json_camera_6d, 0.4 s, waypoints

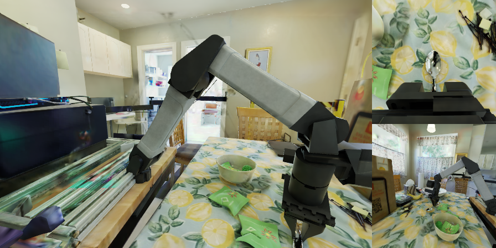R 243 243 325, 20 85 48, 82 12 -55, 11. Camera 316, 0 -98 -19
{"arm": {"position": [0.243, 0.243, 0.325], "rotation": [0.529, -0.506, 0.681, 0.824, 0.116, -0.554], "gripper": 0.011}}

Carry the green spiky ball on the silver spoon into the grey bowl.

{"arm": {"position": [0.243, 0.242, 0.324], "rotation": [0.523, -0.497, 0.692, 0.830, 0.112, -0.547], "gripper": 0.039}}
